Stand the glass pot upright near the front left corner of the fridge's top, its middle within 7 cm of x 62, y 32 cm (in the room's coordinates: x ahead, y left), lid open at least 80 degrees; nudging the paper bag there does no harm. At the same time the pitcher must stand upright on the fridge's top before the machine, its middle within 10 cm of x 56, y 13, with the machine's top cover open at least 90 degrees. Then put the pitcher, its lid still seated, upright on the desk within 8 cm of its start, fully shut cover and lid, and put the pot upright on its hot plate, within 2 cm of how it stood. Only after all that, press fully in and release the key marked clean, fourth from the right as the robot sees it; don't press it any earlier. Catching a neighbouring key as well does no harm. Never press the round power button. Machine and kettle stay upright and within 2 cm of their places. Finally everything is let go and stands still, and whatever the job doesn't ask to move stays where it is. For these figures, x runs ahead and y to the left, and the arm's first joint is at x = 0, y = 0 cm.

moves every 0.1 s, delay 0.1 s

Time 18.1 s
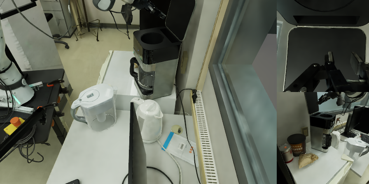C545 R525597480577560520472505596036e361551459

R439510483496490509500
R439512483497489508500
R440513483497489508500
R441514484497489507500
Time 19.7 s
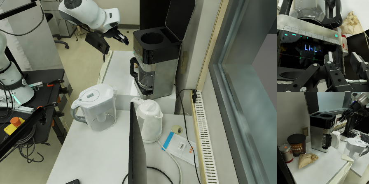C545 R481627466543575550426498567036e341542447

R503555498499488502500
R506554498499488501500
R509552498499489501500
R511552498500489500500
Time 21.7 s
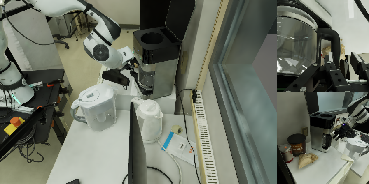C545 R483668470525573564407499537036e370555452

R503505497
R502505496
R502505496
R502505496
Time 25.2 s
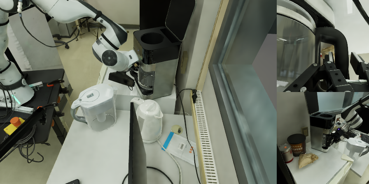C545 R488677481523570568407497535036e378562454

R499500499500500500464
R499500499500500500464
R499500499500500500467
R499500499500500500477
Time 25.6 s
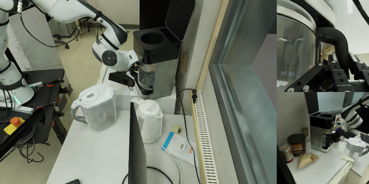C545 R489677481524570568407497536020e378562454

R499500500500500500481
R499500500500500500481
R499500500500500500481
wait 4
R499498499
R500496499
R500494499
R501492499
R492492497500501501490
R482492494500502501490
R472492492500504501490
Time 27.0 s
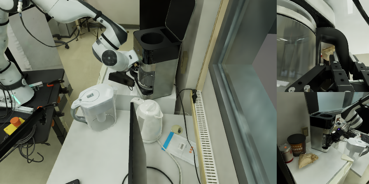C545 R488678481524570567407497536020e377562454

R463491490500505500490
R454491491500508500490
R446491492500510500490
R441490492500511500490
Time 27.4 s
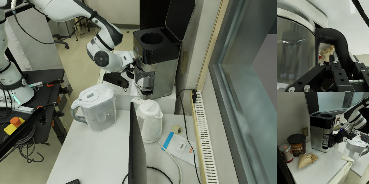C545 R482678478528570566409497541020e373558453

R438489493500511500490
R450488496500507500490
R451485496501506500490
R452483495501506500490
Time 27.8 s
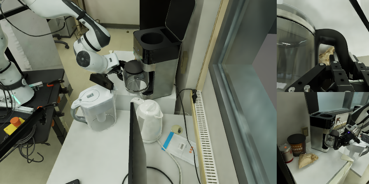C545 R468679475534571562414497550020e363551452

R457483495501506499490
R454482501501506498490
R452480507501505498490
R464479510501503497490
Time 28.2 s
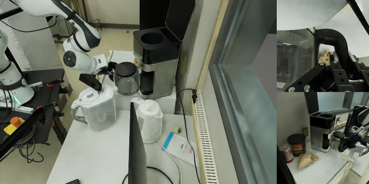C545 R454679473537571560418495557020e354546451

R474478523501502497490
R482478533501502497490
R486480541500502497490
R487481547500501496490
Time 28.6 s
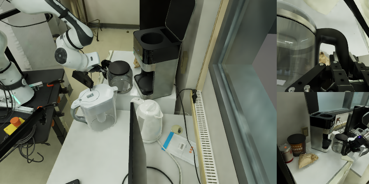C545 R447679479538571559419494559020e348544452

R488481549500500496490
R489480549500500496490
R494480549500501496490
R499480549501501496490
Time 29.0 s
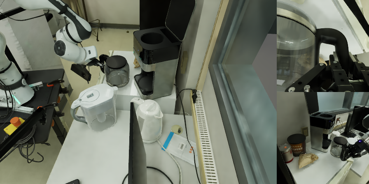C545 R441679495538572558420494560020e346544455

R503481548501501495490
R511481548501501495490
R519483549500501495490
R524486551500501496490
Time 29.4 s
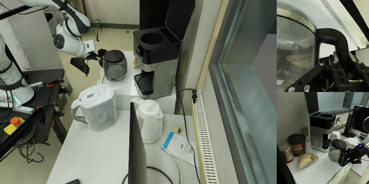C545 R439677509540571558421494561020e346544459

R526489552500501496490
R527492554500501497490
R528493554499501497490
R528493554499501497490
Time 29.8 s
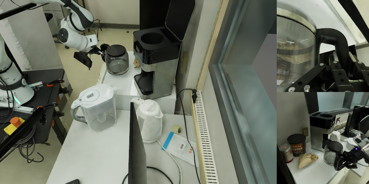C545 R442678523541571558422494562020e349546465

R529492555500501496490
R529491555500501496490
R529491555500501496490
R529491555500502497490
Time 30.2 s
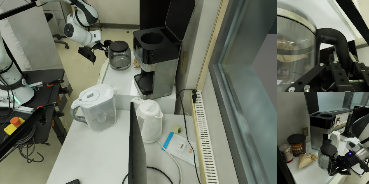C545 R445679535541571557422495563020e354550471

R528491556500502497490
R528493556500502497490
R527495554500502497490
R525496546500501497490
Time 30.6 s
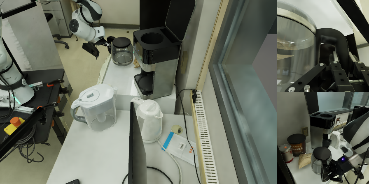C545 R448680549542571556423495564020e359555478

R523502533500501497490
R521505521500501497490
R520506512500501496490
R519503509501501496490
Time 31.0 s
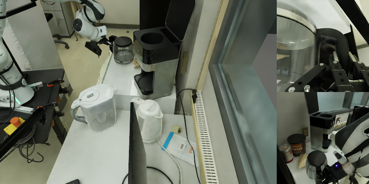C545 R450686558542572555424495565020e362560485

R518496509501500496490
R516492511502500496490
R516490511503500496490
R514492511503500496490
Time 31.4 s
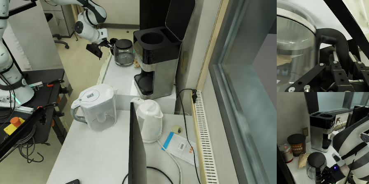C545 R451689557543573554424496565020e363563487

R513495510503499496490
R513498510503499497490
R513499509502499497490
R512499509502499498490
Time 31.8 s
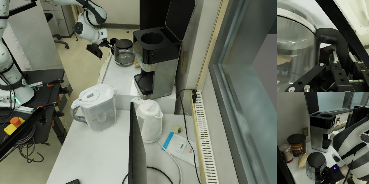C545 R451689558544572554424497565020e363563488

R511499508
R511499508
R511499508
R511499508
R509499507
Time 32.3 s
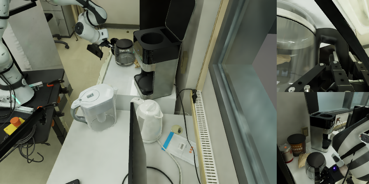C545 R453689559544571555424497565020e364564488

R507499504
R504499502
R503498500
R501498499
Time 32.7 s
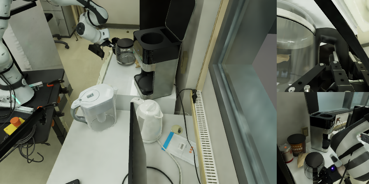C545 R454689560545570556424497565020e364565489

R500498498
R500498498
R499499498
R499498499
R499499499
R498498499
R498498499
R498498500
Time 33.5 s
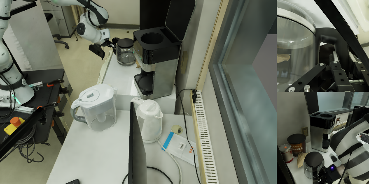C545 R455689560545570556424497565020e365565489

R498498500500500500514
R498498500500500500511
R498498500500501500511
R498498500
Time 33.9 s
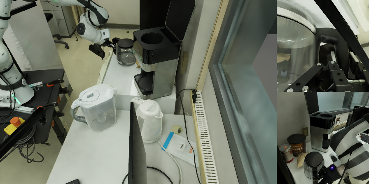C545 R455689560545570556424497564031e365565489

R498499500
R498499500
R497499500
R497500499
R498500499
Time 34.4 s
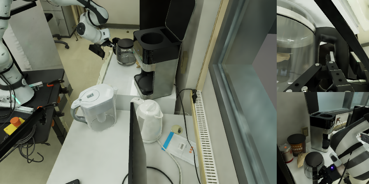C545 R455689560545570556424497565031e365565489

R498500498
R499500498
R492494489499500501500
R486489483498500502500
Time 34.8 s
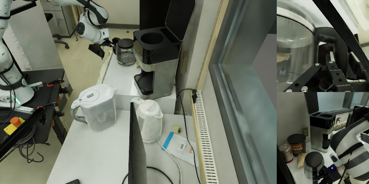C545 R454689560545570555424497565031e364564488

R482485479
R485486484
R486487486499498502500
R487490487
